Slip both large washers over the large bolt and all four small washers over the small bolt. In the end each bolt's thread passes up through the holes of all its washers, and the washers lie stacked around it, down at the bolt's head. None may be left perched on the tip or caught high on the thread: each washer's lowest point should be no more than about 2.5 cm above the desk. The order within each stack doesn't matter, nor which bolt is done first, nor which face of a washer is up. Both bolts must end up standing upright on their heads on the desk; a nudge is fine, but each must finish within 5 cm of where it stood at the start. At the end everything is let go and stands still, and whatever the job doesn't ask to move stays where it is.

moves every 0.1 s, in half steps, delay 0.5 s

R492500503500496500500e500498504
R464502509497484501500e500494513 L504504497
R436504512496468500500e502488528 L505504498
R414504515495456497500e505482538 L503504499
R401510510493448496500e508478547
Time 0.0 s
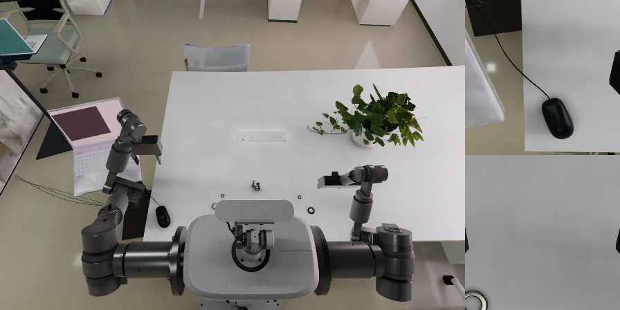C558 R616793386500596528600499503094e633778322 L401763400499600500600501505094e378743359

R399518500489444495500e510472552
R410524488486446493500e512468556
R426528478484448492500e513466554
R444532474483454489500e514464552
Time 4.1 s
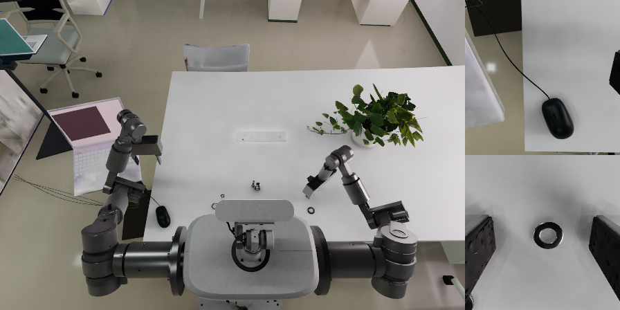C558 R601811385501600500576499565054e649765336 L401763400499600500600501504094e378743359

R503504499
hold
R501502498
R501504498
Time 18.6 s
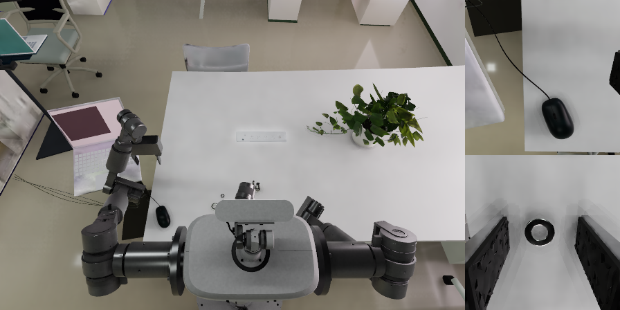C558 R508811335500600500499500600041e573771332 L401763400499600500600501504094e378743359

R502504501
R503504499
R500500500
R500500500
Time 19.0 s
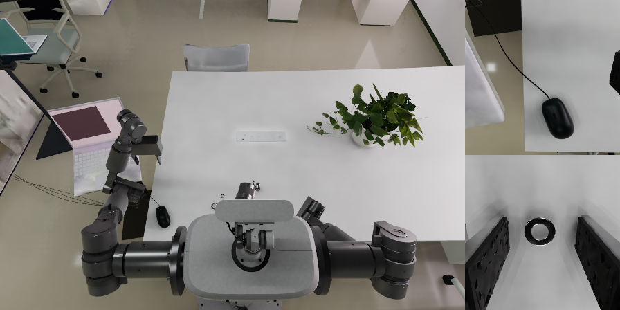C558 R508812335500600500499500600041e574771332 L401763400499600500600501504094e378743359

R501500498
R500498500
hold
R500498500500500500483
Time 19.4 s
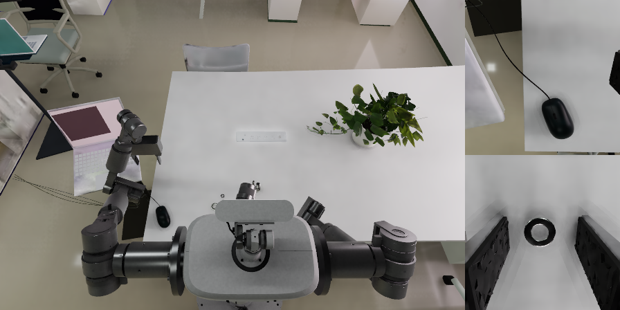C558 R508812335500600500498500600041e574771332 L401763400499600500600501504094e378743359

R502500501500500500483
R500500500500500500493
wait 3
R500500500500500500475
R500500500500500500475
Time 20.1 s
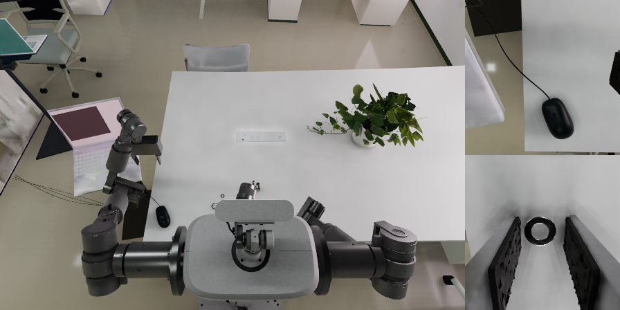C558 R508812335500600500498500600026e574771332 L401763400499600500600501504094e378743359

R500500500500500500483
R500500500500500500483
R500500500500500500483
R501488503
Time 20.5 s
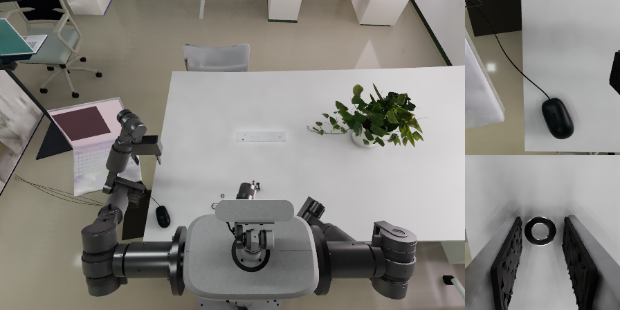C558 R508812335500600500498500600021e574771332 L401763400499600500600501504094e378743359

R501476507
R504466518
R505460525
R508458533
R508458538
R511456544
